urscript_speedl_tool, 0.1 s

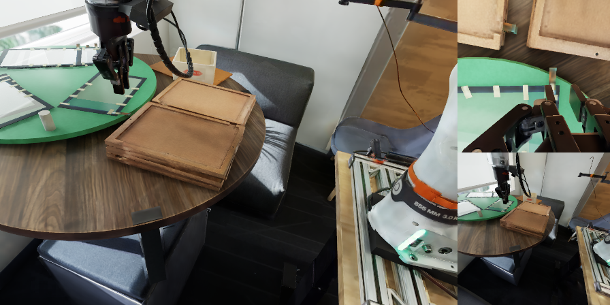R -207 286 533, 0 100 0, -11 0 -99, 24. Camera 391, 8 65 76, 99 -12 0

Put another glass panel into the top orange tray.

speedl(in_tool([0.006, 0.001, 0.068, 0.00, 0.00, 0.00]), a=5)
rq_move(186)
